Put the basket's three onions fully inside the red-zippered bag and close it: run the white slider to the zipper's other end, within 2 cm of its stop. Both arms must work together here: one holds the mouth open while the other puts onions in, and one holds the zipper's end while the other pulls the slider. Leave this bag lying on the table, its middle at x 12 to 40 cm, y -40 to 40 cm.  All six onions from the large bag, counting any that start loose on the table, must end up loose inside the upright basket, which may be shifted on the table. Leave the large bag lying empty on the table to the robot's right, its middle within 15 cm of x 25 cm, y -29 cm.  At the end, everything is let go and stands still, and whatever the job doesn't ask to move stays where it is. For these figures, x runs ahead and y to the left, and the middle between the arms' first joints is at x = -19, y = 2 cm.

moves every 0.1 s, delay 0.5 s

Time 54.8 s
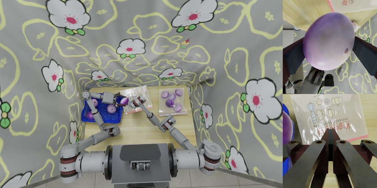C569 R488795341500594535600500499000e542781288 L469789341590542494506502600066e432793278

R506500495503495498525
R513501491505491497525
R525502484508484493520e537515508
R535503478511478490500e550518511
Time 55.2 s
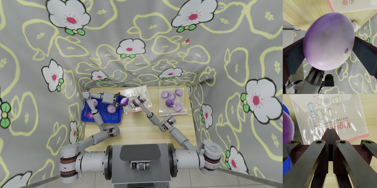C569 R487795341500594535600501498000e543781288 L469789341590542494506502600066e432793278

R530503484510483492500
R520502489507489495500
R510501494503494497500
R503501498
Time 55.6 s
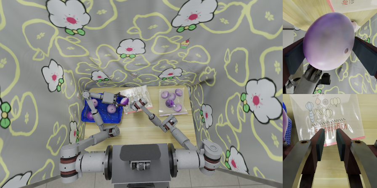C569 R491795338500592540600497508021e547784288 L469789341590542494506502600066e431794278

hold
hold
hold
R499500500e500500499
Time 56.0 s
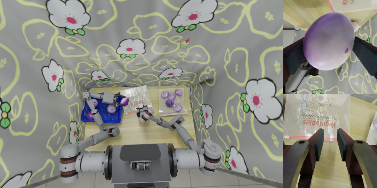C569 R501795332498586551594485529023e561789291 L469789341590542494506502600066e431794277

R497502500500498500500e500502497
R495504499500495500500e501504494
R492506498499493500500e501506492
R490507497499491501500e500507489
R488508497499489501500e501509486
R486510496499488501500e500510483
R484511495499486501500e500511480
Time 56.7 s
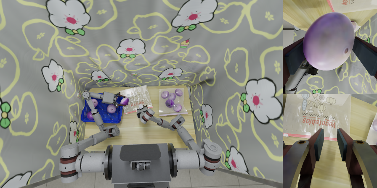C569 R501797332497586551593484533023e562790290 L469789341590542494506502600066e431794277

R484511495499485501500e500512478
R483511494500484502500e500512476
R482511494501484502500e501513473
R482512494502483502500e501512471
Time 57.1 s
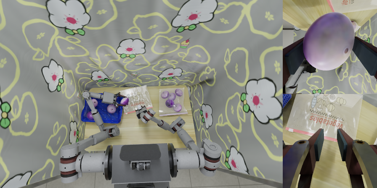C569 R497799331490587549587485546023e563793285 L469789341590542494506502600066e431794277

R482511493503483502500e502512469
R484510493504483503500e502512467
R484509494505483503500e502511465
R486510495506484502500e501509464
